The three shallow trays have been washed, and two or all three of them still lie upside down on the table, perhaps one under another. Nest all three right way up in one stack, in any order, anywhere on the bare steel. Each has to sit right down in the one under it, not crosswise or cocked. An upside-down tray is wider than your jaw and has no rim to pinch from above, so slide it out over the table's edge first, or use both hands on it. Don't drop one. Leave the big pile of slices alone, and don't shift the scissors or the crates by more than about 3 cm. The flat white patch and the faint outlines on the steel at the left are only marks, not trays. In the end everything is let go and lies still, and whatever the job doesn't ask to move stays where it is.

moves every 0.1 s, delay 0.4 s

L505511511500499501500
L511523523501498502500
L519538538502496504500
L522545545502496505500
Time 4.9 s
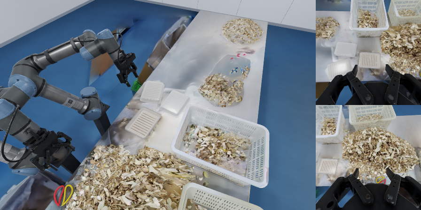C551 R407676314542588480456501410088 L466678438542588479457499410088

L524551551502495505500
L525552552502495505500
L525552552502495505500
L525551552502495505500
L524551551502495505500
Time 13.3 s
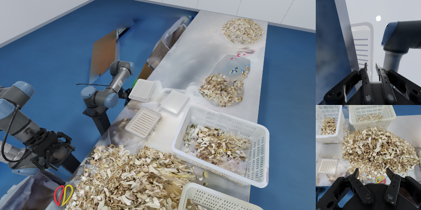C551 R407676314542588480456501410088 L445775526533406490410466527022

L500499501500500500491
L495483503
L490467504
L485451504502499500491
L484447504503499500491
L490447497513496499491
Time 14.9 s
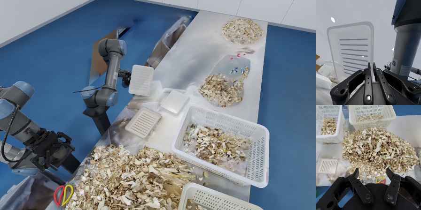C551 R407676314542588480456501410088 L446738518536428440408463488010

L511483475537493495491
L509489471536496494491
L508493467536497493491
L506499463536500492491
L505503460536501491491
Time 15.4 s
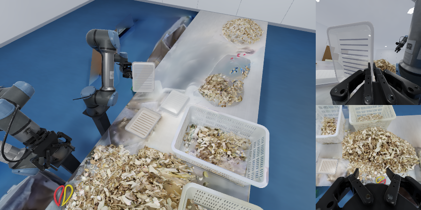C551 R407676314542588480456501410088 L451728508545470416411483459010

L503509457536504491491
L502513454536505491491
L501518452535508490491
L500521450535509490491
L499522449534510490491
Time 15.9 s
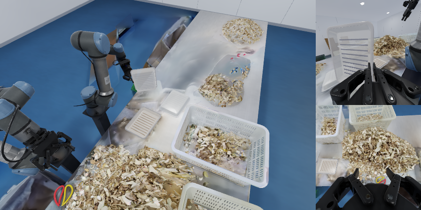C551 R407676314542588480456501410088 L455727492546517413411517457010

L499522449534509490491
L499522449534509490491
L499522449534509490491
L499521449535510490491
L499521449534510490491
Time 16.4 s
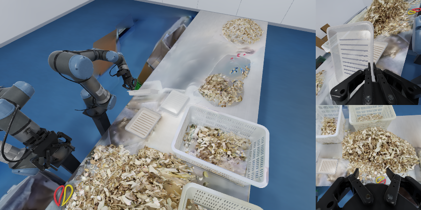C551 R407676314542588480456501410088 L456735470540557428412546487010

L499519454531509491491
L499517459527507492491
L500510477516504496491
L500505490506502499491
hold
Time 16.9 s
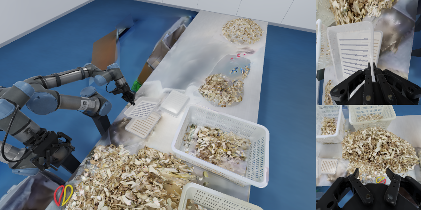C551 R407676314542588480456501410088 L456745447541582461421553529010

hold
hold
hold
L500514501504500505491
L499529501507500510491
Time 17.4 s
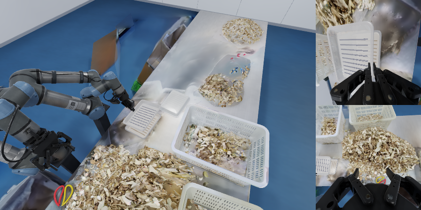C551 R407676314542588480456501410088 L456749439543587475425550543010

L499536501508500512491
L499530501506500509491
L500522500504500505491
L499518500502500503491
L499516500
L499516500
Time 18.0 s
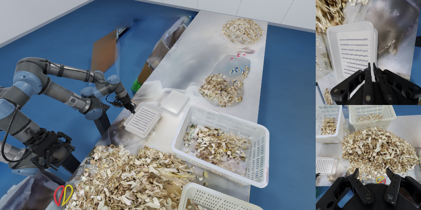C551 R407676314542588480456501410088 L456758439533592481420538546010

L500510500
L499504500
L499500500500500500523
L499500500500500500523
L500500500500500500523
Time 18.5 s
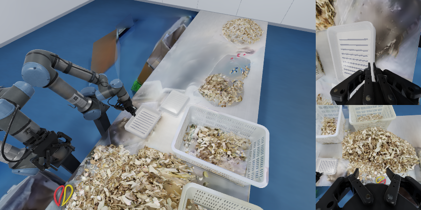C551 R407676314542588480456501410088 L456766439530594484418534546010

L500500500500500500511
hold
hold
L497487501
L494475503
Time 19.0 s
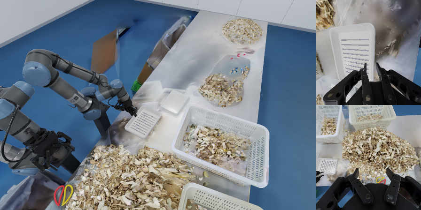C551 R407676314542588480456501410088 L456766439530594484418534546033

L501465507499497500500
L510467510499493501500
L533474514497484503500
L550481517496478504500
L564488519494473506500
L566488520494472506500
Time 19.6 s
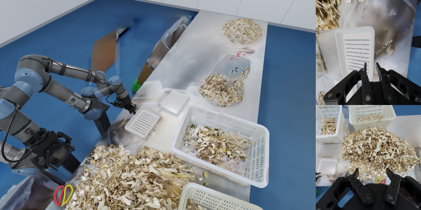C551 R407676314542588480456501410088 L455758441530594483417534545033

L567491521494471506500
L567493522494470506500
L568497523494470507500
L569500524493469507500
L568504525493469507519
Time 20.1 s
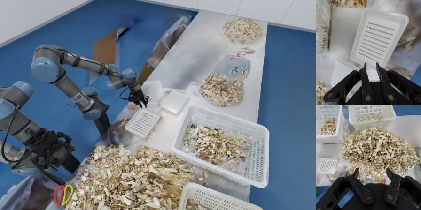C551 R407676314542588480456501410088 L479750450528595487405529509033

L568505525493468507519
L568506526494469507537
L568506526494468507523
L566506525494469507536
L564506525494470507522
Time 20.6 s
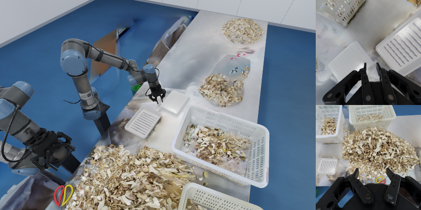C551 R407676314542588480456501410088 L510749461524596489410518460041

L552505520495476505517
L542504517496480504500
L522503508498489502500
L510501504499495501500
hold
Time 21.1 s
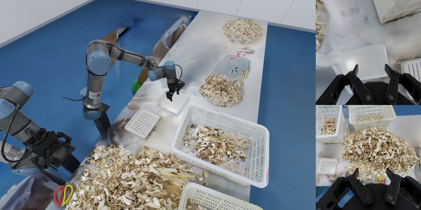C551 R407676314542588480456501410088 L539752474519598490438504422086

hold
hold
L513507492500501501500
L526515484
L539526475501501502500
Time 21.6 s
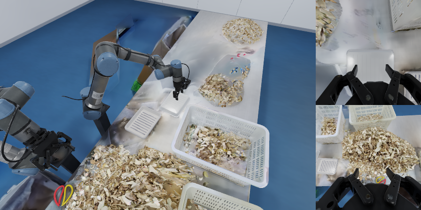C551 R407676314542588480456501410088 L547753477518598490449500414088

L540530474502500502500
L532533479
L521534486
L509536494
L505537497
L494527504
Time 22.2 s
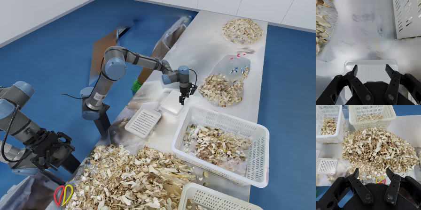C551 R407676314542588480456501410088 L560761469516598491448500414088

L488517507
L480506514
L478500517
L469499522500499500500
L465498525
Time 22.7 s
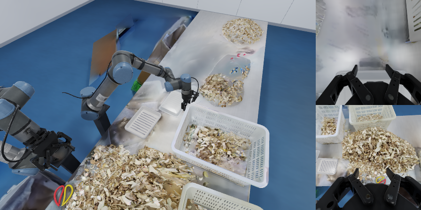C551 R407676314542588480456501410088 L563776468515598491449500414088

L461499527500498500500
L462498527
L461499527500498500500
L461499527
L460499527500498500500
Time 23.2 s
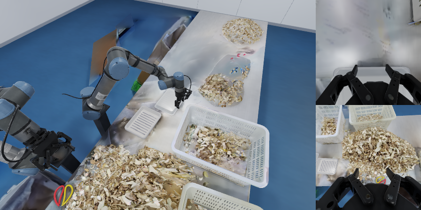C551 R407676314542588480456501410088 L549777476515598491449500414088

L461499526
L460499526500498500500
L461499525500498500500
L460499526
L460499525500498499500
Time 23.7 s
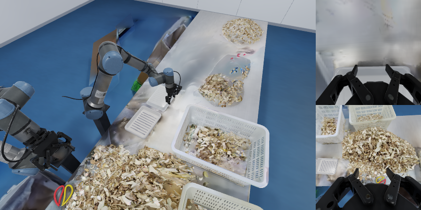C551 R407676314542588480456501410088 L531777487515599491452500413088

L460499525
L460499525500498500500
L460499525500498500500
L459500525
L462499522501498499500
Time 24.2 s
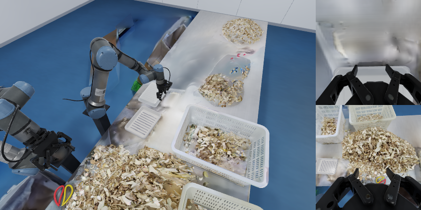C551 R407676314542588480456501410088 L512777498515598492454500411088

L465499521
L479499513
L491500507
hold
hold
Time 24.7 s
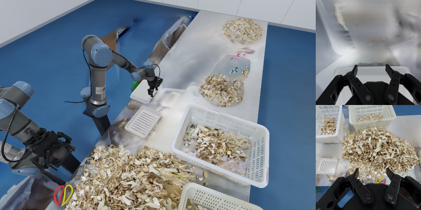C551 R407676314542588480456501410088 L494777508516598492457500410088

hold
L502483499
L504466498
L497448501497494498500
L488444506494489496500
L466456517486478491500
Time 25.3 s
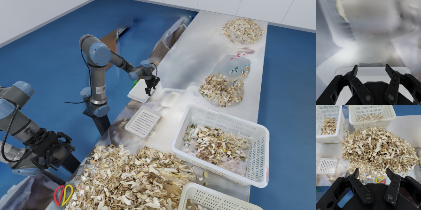C551 R407676314542588480456501410088 L490776510516598493457500410088

L451470525481470488500
L442485529475466485500
L445488527473468484500
L450494525469473482500
L452497524467475481500
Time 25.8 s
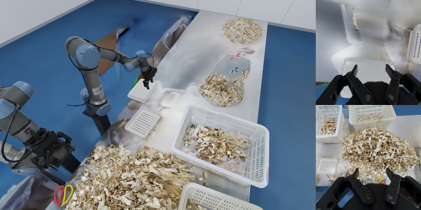C551 R407676314542588480456501410088 L483756513525596486473493404088

L457502522465479480460
L460505519465481480460
L466510517464486479460
L470513516463489478464
L475520513462493477481
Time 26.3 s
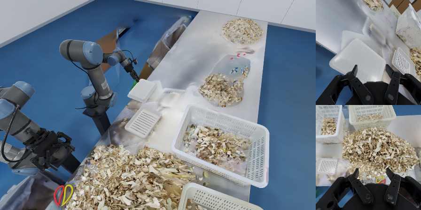C551 R407676314542588480456501410088 L459753524561572465509451414087

L478523511462495476488
L483527508462499475500
L485528507463501475500
L487530506463502474500
L488531506463502474500
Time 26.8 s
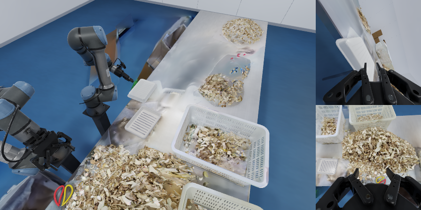C551 R407676314542588480456501410088 L445758531586520452496410457033

L494529503466503471500
L501527499468503469500
L510522494474502465500
L516519491476501462500
L518515490482500466500
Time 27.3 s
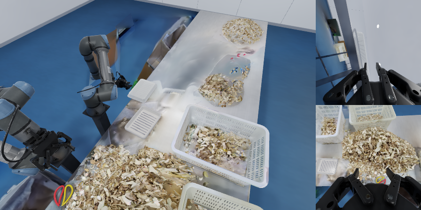C551 R407676314542588480456501410088 L438772534579456458456411511033

L515513491485500472500
L508507495492500485500
L504503498496500493500
hold
hold
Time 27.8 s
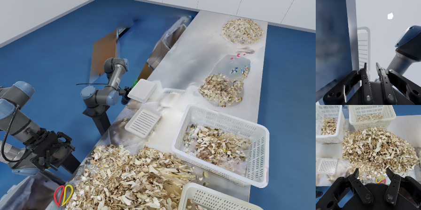C551 R407676314542588480456501410088 L443781531540410481419456539033

hold
hold
L501491499
L504483497
L505480497
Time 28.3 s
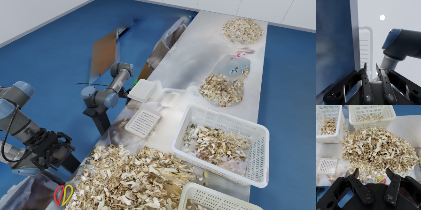C551 R407676314542588480456501410088 L445782530531406485415466540033

L504484498
L503487499501500500468
L504487499501500500468
L503492499501500500470
L502496499500500500487
L501499500500500500492
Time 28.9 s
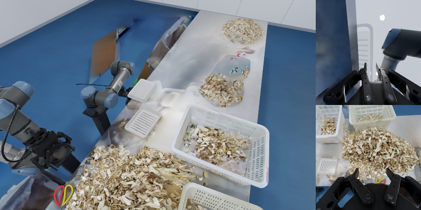C551 R407676314542588480456501410088 L446776529531406486415466541032

L501499500500500500492
L500499501500500500492
L495483503
L490467505
L486450507502500500492
L485446507503499500492
L491446499513496498492
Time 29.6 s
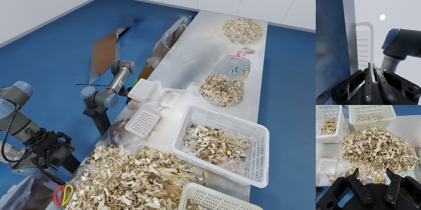C551 R407676314542588480456501410088 L447773529531406486415466540009

L497450491523493496492
L506461482532491493492
L509469479534490493492
L512475477535490493492
L512475478536490494492
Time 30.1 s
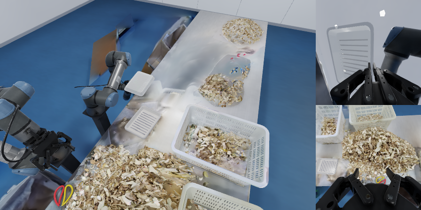C551 R407676314542588480456501410088 L442752530530407478414463535009

L512476479536490493492
L512476478536490493492
L512476478536490493492
L512476478535490493492
L511479477535491492492
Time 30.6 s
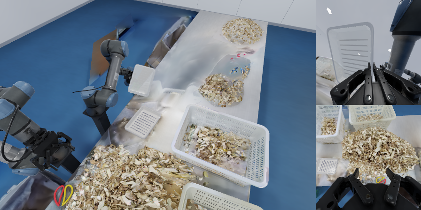C551 R407676314542588480456501410088 L447738521530429437408461500009

L510482474536492491492
L508488470536494490492
L507491466536495490492
L505498462535498489492
L504501459536500489492
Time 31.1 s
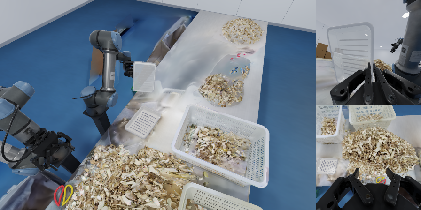C551 R407676314542588480456501410088 L452728511536469412407480468009

L502508455536503489492
L501510452536504489492
L499516449535506488492
L498518447534508488492
L498520446534509488492
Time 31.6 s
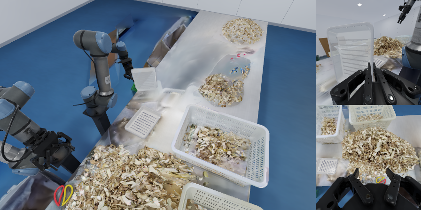C551 R407676314542588480456501410088 L455726494540516410408515463009

L498520446535508489492
L498520447535508489492
L497520447535508489492
L498520447534509489492
L497520446534509489492
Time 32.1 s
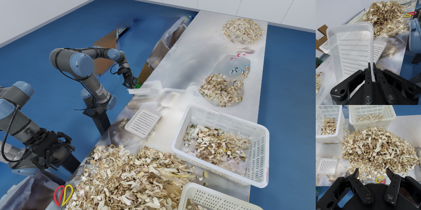C551 R407676314542588480456501410088 L456734471537557426411544490009

L498517452531508490492
L498515457527506491492
L499508476515503494492
L499504489506501498492
hold
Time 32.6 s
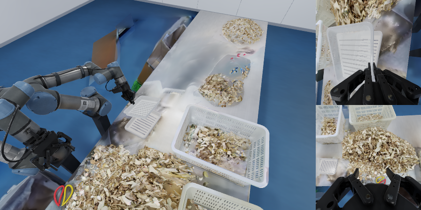C551 R407676314542588480456501410088 L456743447540583461420552529009

hold
hold
hold
L501514501503501505492
L501529502507501511492
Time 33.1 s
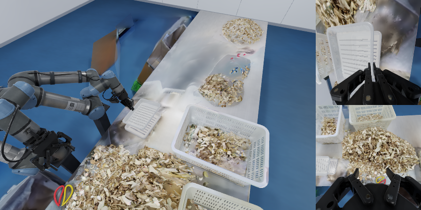C551 R407676314542588480456501410088 L455746439543587476424550542009

L500537501508501513492
L500531501507500510492
L500523500503500505492
L499519500501500503492
L499516500
L499516500
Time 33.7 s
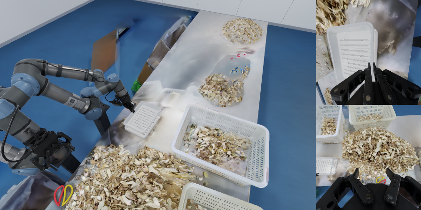C551 R407676314542588480456501410088 L456755439533593482419538546009

L499511500
L499505499
L500500500500500500523
L500500499500500500523
L500500500500500500523
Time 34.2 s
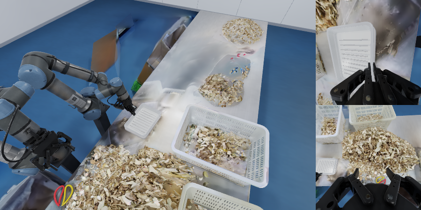C551 R407676314542588480456501410088 L456763439530594483418534546009

L500500500500500500511
hold
hold
L497489501
L495477503
